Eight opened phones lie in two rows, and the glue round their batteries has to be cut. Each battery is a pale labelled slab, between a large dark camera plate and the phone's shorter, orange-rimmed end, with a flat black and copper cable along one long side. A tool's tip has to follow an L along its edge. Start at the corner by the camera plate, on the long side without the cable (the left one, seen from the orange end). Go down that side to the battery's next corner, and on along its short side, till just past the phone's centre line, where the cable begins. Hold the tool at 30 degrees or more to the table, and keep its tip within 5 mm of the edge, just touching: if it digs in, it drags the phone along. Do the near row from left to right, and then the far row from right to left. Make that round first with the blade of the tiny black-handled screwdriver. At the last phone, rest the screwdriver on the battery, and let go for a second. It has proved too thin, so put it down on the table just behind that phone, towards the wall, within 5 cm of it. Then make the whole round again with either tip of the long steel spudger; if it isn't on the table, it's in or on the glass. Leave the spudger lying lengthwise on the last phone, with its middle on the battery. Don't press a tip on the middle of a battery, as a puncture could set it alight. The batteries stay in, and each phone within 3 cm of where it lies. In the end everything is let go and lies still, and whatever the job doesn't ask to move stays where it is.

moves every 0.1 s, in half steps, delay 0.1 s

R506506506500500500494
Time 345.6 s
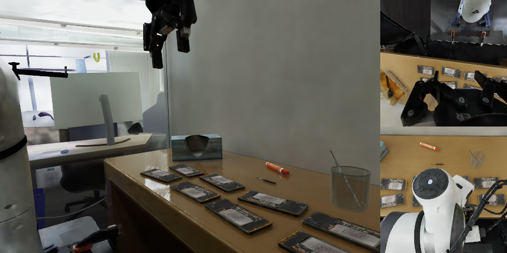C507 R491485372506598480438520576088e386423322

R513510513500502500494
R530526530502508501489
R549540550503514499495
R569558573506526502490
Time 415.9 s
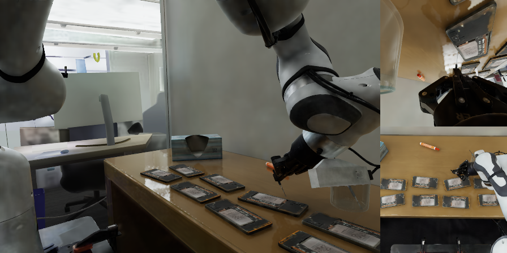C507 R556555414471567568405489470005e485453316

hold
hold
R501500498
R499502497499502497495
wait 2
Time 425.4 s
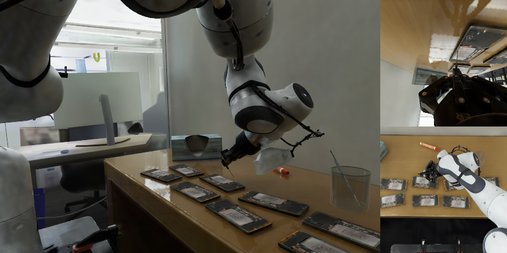C507 R526554449458561567418507442005e490455325

R503510499497506501495
R503506502497506501495
R504504505497508501495
R504504505497508501495
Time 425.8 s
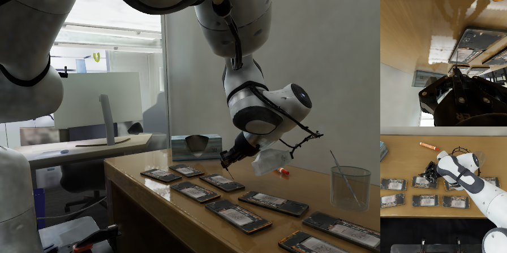C507 R526555449459563566417505444005e490454325

R502504504496506502495
R501502503496504502495
R502502501496504502495
hold
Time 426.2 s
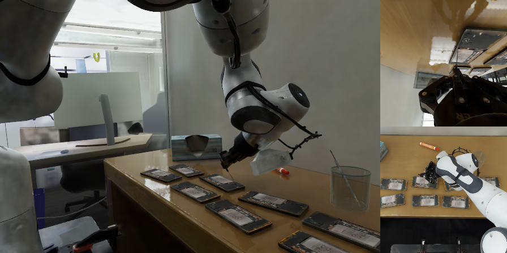C507 R526556449460564566416504446005e489453326

R503502502496504502495
R502502501496504502495
R502504501496504502495
R499502504
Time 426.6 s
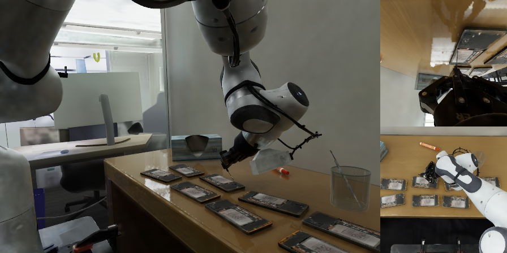C507 R526556449461565566415502447005e489453327

R497502505
R493502510
R491502513
R488502521
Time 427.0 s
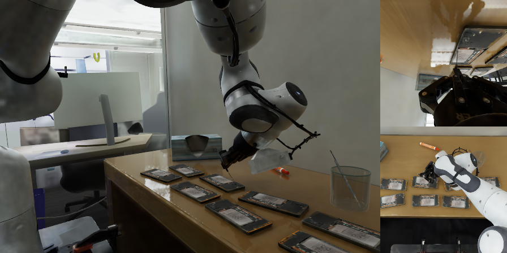C507 R525556451461565565415501448005e489452329

R485502526497502501495
R483502532
R480502533
R480502533
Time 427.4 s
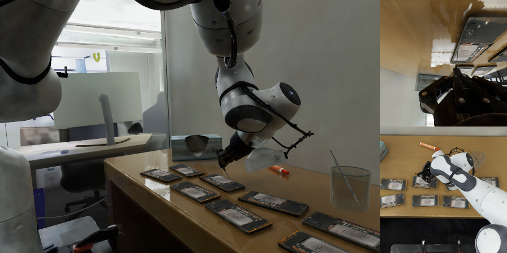C507 R523556455461565565414501448005e490452331

R482502531497500501495
R482502531496502499495
R483502532
R483502532
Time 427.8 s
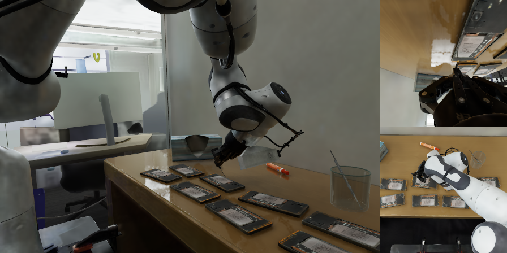C507 R520556461462567564414500449005e490452335

R483502529
R486502524498500499495
R488502521
R492502516
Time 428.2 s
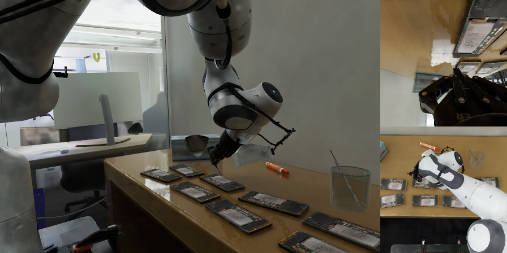C507 R518556465463567564414501449005e490452338

R494502513498502499495
R494502508
R496502507
R494502501
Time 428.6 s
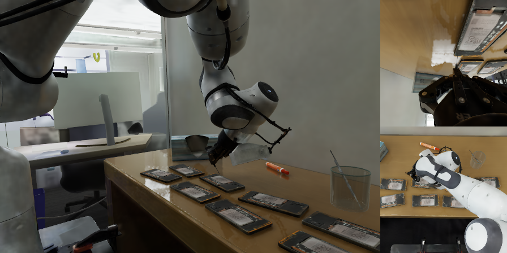C507 R517557467464568564414501449005e490451339

R494502498
R489502495496500502495
R484502492494500501495
R476502489492500502495
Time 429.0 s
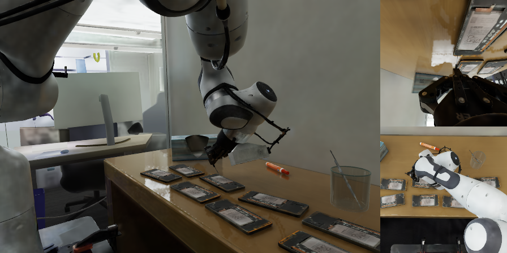C507 R516557466463568563414500450005e490451339

R470504484489500502495
R467504485489500502495
R468504483487500501495
R471504485489500502495
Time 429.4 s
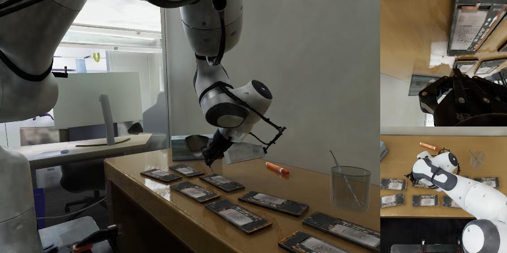C507 R512557465463571560414497450005e488448340

R474502485490500500495
R482490490493500500495
R488478492
R487470501499498502495
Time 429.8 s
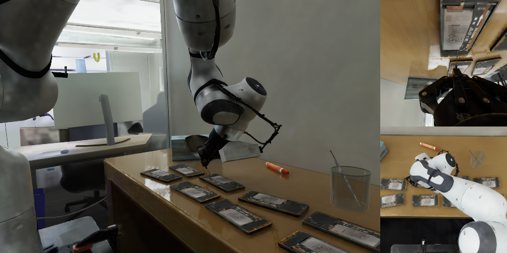C507 R510556463463574557413495450005e485444341

R481466507499494504495
R453464524500480507495
R429462537499466512495
R401466561500452514495
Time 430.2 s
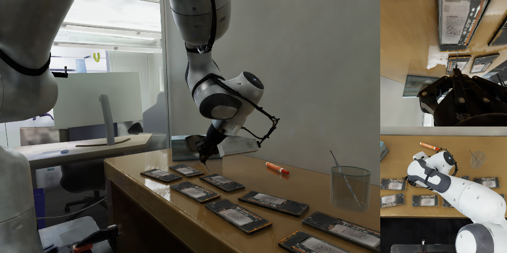C507 R505553465459573555416494446005e484443344

R387470581500442517495
R380484593500436517495
R382500596499434519495
R401520585499440519495
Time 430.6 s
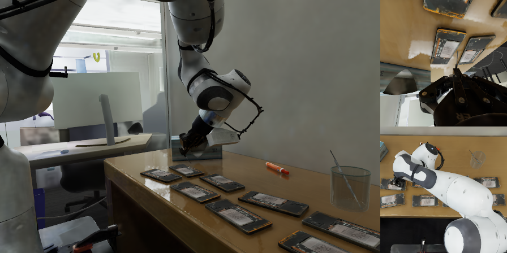C507 R486548477442571539436489424005e485445355

R420536572498446521495
R457544546498460518495
R482546527500472514495
R504536508501482513495
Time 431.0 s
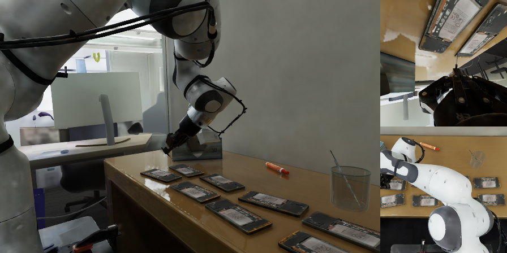C507 R473552487431569523454484413005e487453367

R514524497502488511495
R514516493502492508495
R513512492503492507495
R508512491502492504495
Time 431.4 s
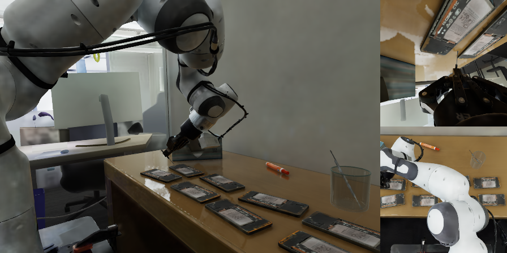C507 R474553488429567522456483412005e489457370

R507512490502492504495
R504512493501494506495
R502508497501496506495
R503504499
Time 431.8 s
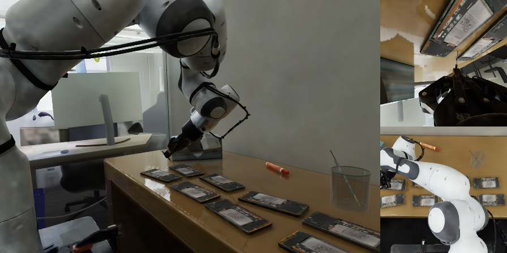C507 R475555487428566520459482411005e490459370

hold
R499496502
R497492501
R496494499
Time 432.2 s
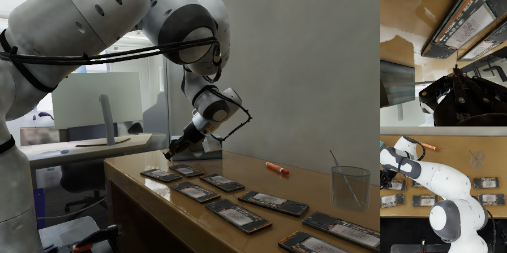C507 R475555487427565520459482410005e491461370

R497496498
R499498497
R501500496
R501500496
R499500494
R498500496
R498500496
R498500496
R498500496
R498502496501502498495
hold
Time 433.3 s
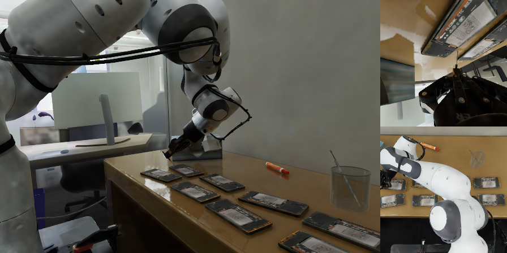C507 R475555487427565520460483410005e491461369

hold
R502502501504504498495
R501502506505506496495
R502502508505506496495
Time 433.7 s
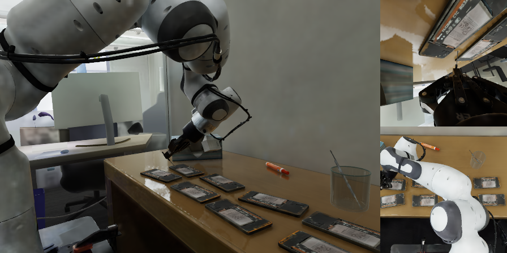C507 R475555486427565521459483411005e491460369

R499502504504506498495
R499502504
R501500503504504501495
R501500503
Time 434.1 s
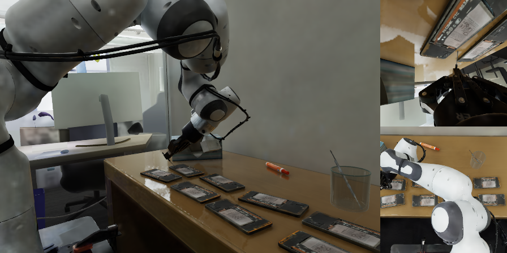C507 R475556486429566524456485411005e491459367

hold
R499500502504502501495
hold
hold
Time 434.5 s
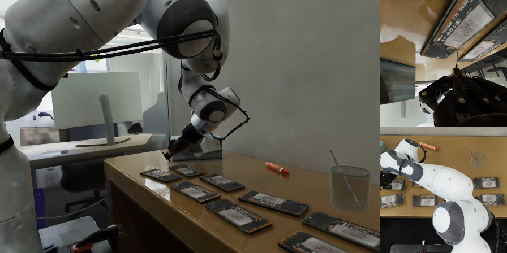C507 R475556487429566526455486412005e491459367

hold
hold
hold
hold
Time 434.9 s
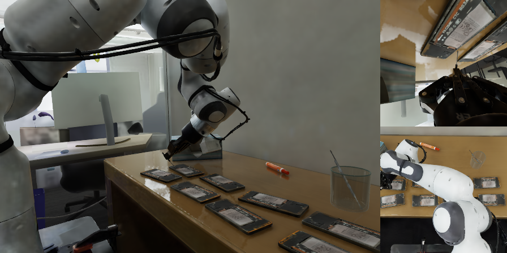C507 R475556487429566526455487412005e491459366

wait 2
R500500500503502499495
R500502500
R501502498503504499495
hold
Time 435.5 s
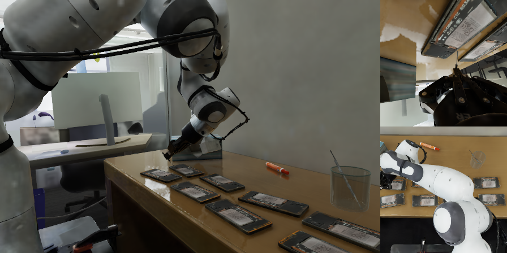C507 R475556487430565527454488412005e491459366

hold
R500500500501504498495
hold
R499500502503504499495
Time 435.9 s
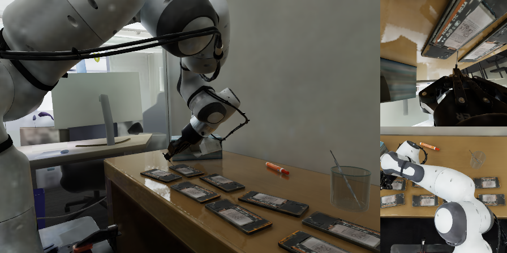C507 R475556487430566529452489413005e491459365

R501500498
R503500495
R506502492
R507504490
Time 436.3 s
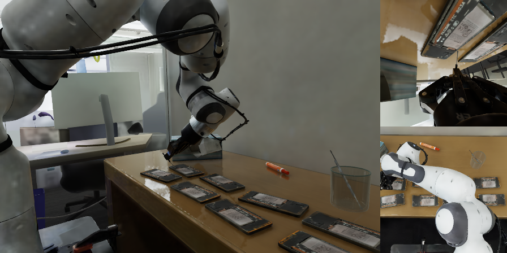C507 R475556486431565530452489413005e491458364

R509502487
R511502483
R515500478501502498495
R515500474
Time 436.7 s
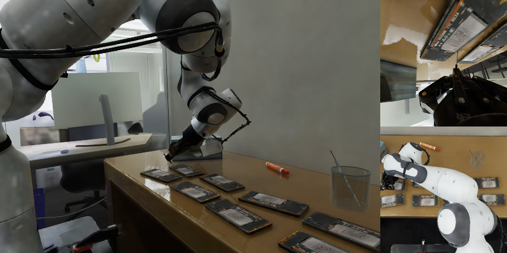C507 R477557484431565531451489413005e491458362

R517498471
R518498469504502498495
R518498466
R518498466
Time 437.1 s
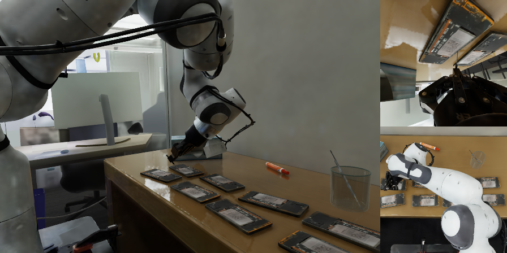C507 R480557479432566532450491414005e492456358

R517498468
R517498471501502498495
R513496473
R511496476
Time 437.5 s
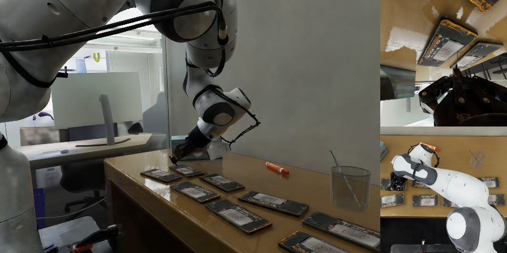C507 R483557474432566533449491414005e491455354

R510496482501502498495
R509496487
R506496492
R502496497
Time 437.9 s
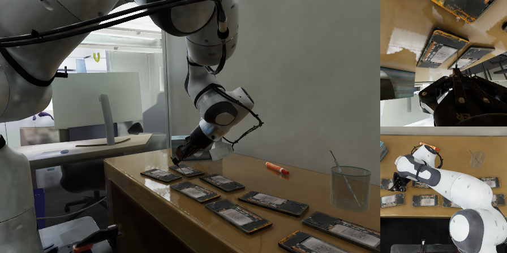C507 R484557471433566534449491415005e491454352

R503496502
R506496506504500498495
R511496512505502496495
R516496516504504493495
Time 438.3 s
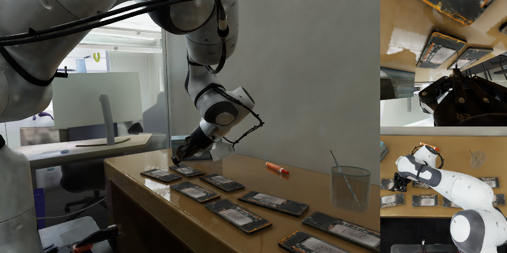C507 R485557470434566535448493415005e491453351

R521496519506508492495
R525496520506508492495
R527496521507510490495
R529496522508510491495
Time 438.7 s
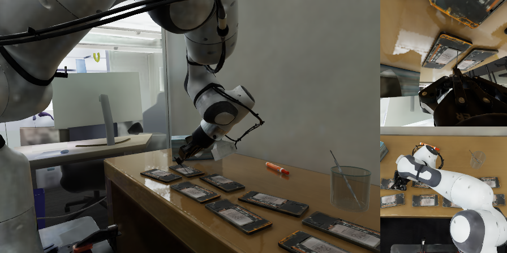C507 R488557473438568539444497417005e491453351

R525496520507508493495
R522498517507508493495
R515484513503504495495
R508472510
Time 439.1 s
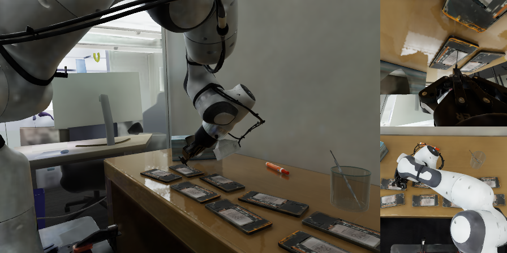C507 R492557475442569544441501419005e490452351

R503472507497504493495
R501476506492508490495
R499482504481516478495
R498482506470524470495
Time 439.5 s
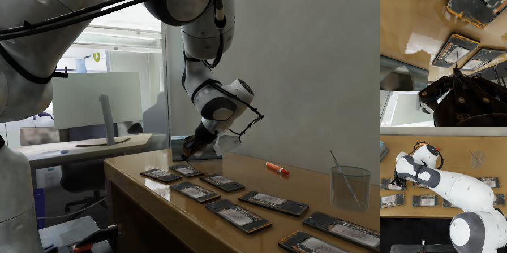C507 R493554476447572544439503421005e487448353

R497490512458530459495
R497500515447534450495
R503512514440538445495
R507516514439538444495
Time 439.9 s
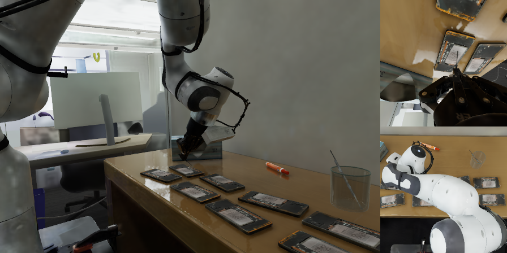C507 R491556477467588533428499431005e476438362

R511516512444538450495
R515520513449536458495
R519522511460528470495
R522526507467522480495
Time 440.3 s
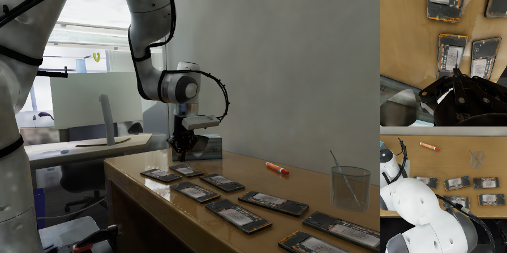C507 R490558479492599512417500444005e462431375

R521526505477514487495
R519524503485510494495
R513526506489506498495
R509530508491504499495
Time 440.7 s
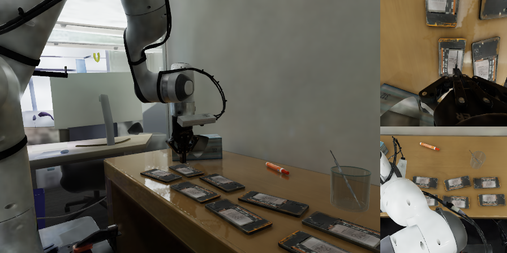C507 R492559478497600507414501449005e459431379

R507530512491502499495
R504532512491502499495
R504530515491502499495
R503528517494500498495
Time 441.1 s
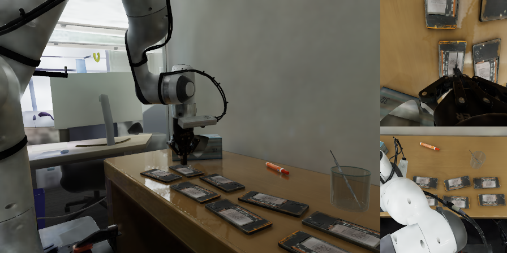C507 R492561477497600506414501449005e459432380

R503528517494500498495
R503526517494500498495
R503526517494502498495
R503524517494502498495
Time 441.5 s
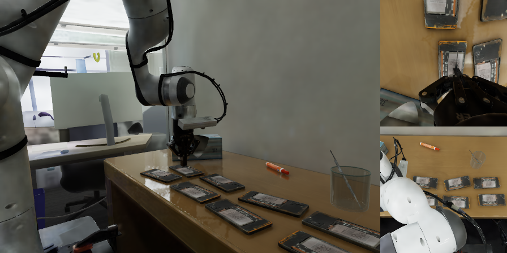C507 R492562477497600505414500449005e460433380

R503524517
R505524518
R505524518
R505524518
R503524517
